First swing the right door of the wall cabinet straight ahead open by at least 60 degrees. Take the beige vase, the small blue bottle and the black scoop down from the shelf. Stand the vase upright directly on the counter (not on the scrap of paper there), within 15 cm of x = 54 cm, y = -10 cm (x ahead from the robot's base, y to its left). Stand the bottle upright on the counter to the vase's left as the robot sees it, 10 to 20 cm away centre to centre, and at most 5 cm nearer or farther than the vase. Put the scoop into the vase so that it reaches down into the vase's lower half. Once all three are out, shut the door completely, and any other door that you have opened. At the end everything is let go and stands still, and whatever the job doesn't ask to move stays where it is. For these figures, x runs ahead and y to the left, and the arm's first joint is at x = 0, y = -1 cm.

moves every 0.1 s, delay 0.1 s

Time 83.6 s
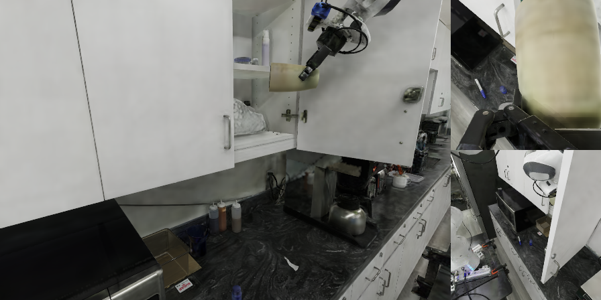C513 R558485434438578509519503598078e618413311

R498541483504500501490
R498546483504500501490
R499539485504499501490
R498542487504499501490
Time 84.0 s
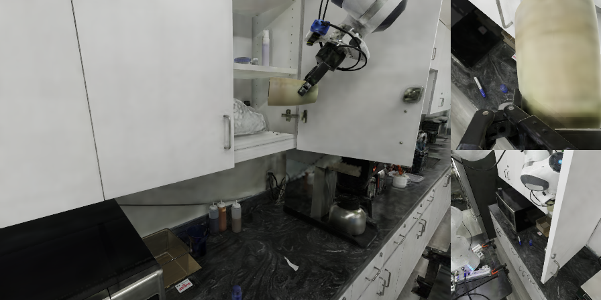C513 R556496431437577509518503598078e618413312

R497544489503499500490
R496549489503500500490
R497543490503500500490
R496544490503499500490
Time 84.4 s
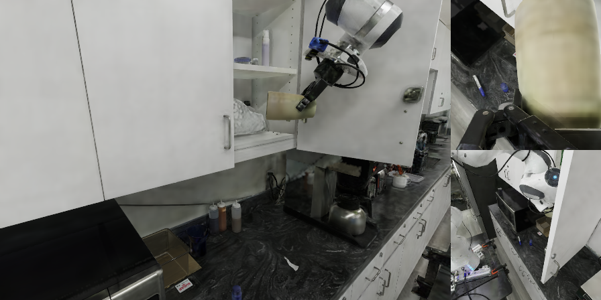C513 R555507429437577509518503598078e617413314

R497546491503499500490
R496549491504499500490
R498542491503499499490
R498544490503499499490
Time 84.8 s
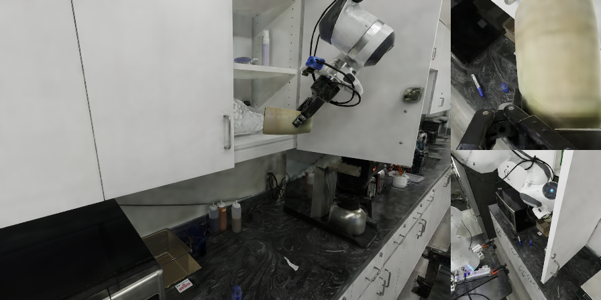C513 R552519428436576509517503599078e615414319

R498545490503500499490
R497549490504500499490
R499543490503499499490
R500545490503499498490
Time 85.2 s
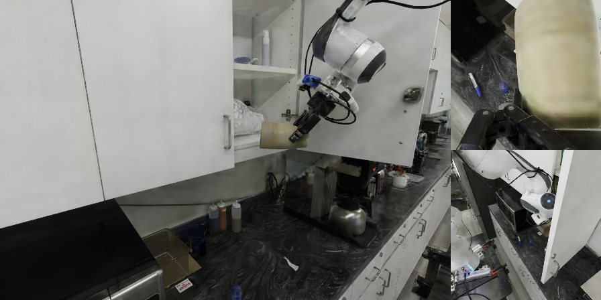C513 R550531427436576509517503599078e613416325

R500546490503499498490
R499549490503499498490
R500542490503499498490
R500544491503499498490
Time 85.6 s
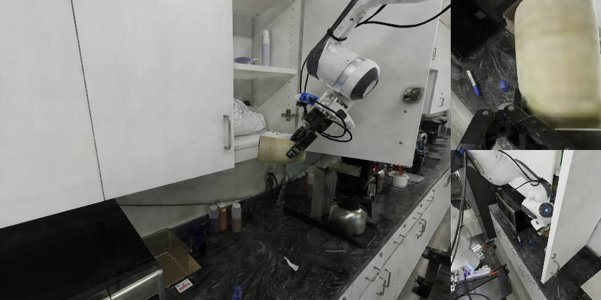C513 R548543425435576508516503599078e611419332

R500545492503499498490
R498548493503499498490
R499541494503499498490
R499544495503499498490
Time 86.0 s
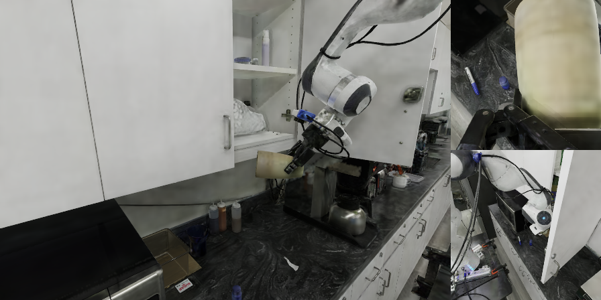C513 R546555424435576508515503599078e609423339

R500546495503499498490
R500550495503499498490e484522525
R501543495503499497490e486519520
R502545496503499497490
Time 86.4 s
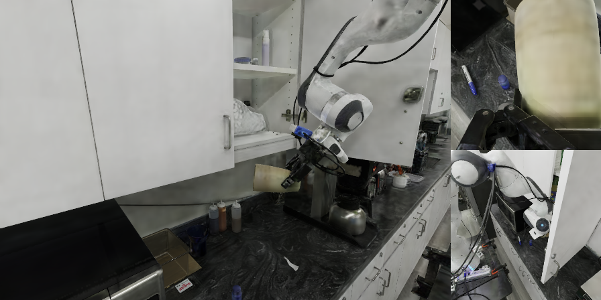C513 R543567423434575507515503599078e606429347

R503546496503499497490
R504550496503499497490
R506543496503499497490
R505546496503499496490
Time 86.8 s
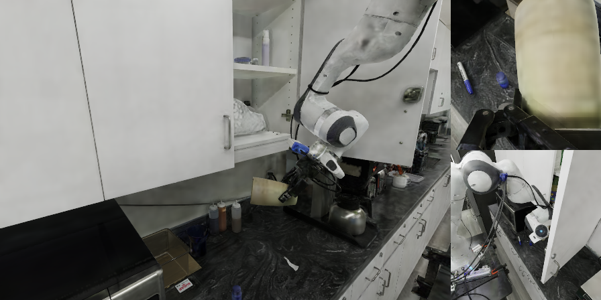C513 R542579422434575507515503599078e603436354

R504547496503499496490
R504551496503499496490
R504544495503499496490
R505546495503499496490
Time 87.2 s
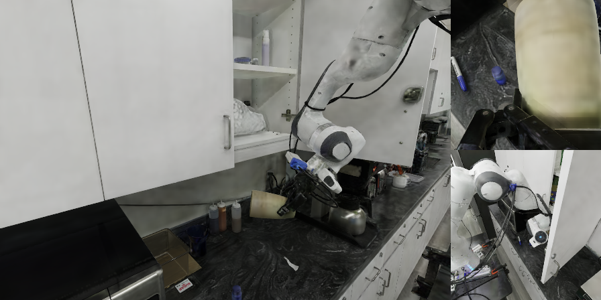C513 R541591423434574508515503599078e601444361

R505548495503499496490
R505551495503499496490
R506544495502499496490
R506546495502499496490
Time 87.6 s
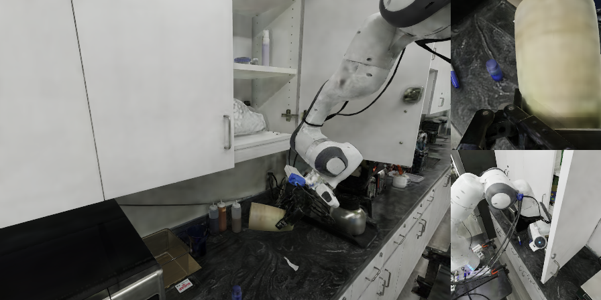C513 R540603423433574508515502599078e599454367

R507548495502499496490
R507551496502499496490
R508544495502498496490
R508546495502498496490
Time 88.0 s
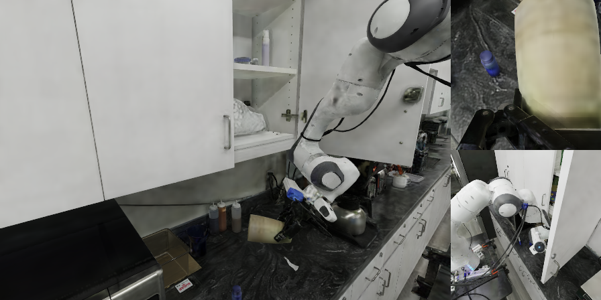C513 R539616423433574508515503599078e598464372

R508548496503498496490
R507551496503499496490e487540506
R507544495502499496490e488533504
R507546493502498496490
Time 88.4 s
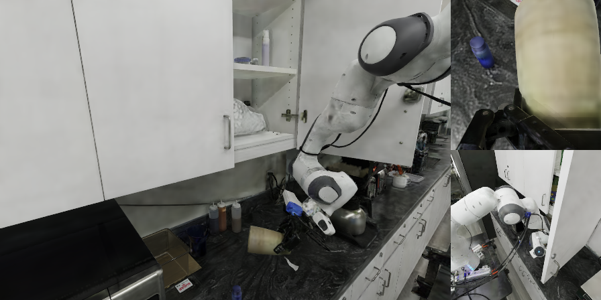C513 R540628424433574509515502599078e597475375

R505547494502498497490
R505549495502498497490
R506551494502498498490
R506548494502498498490
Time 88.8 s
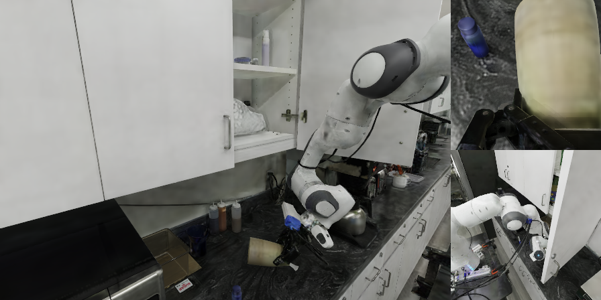C513 R540640424434574509515502599078e595486376

R506543494502498497490
R506533494502498497490
R505527494502498497490
R505522494502498497490
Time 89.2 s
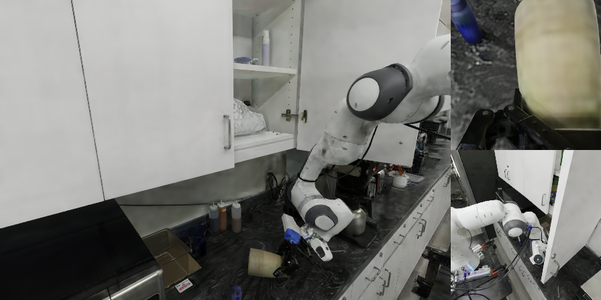C513 R540651424434574509516502599078e594497376

R506519493501497497490
R506517492501497497490
R507515492501497497490
R507514491501498497490
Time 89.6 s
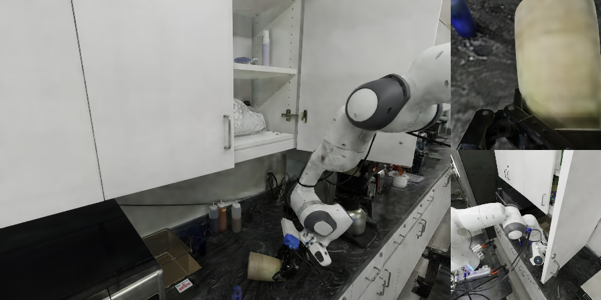C513 R539656425434574510516501599078e594502376

R507514490500498497490
R507514490500498497490
R507513490500497497490
R507510490500497497490
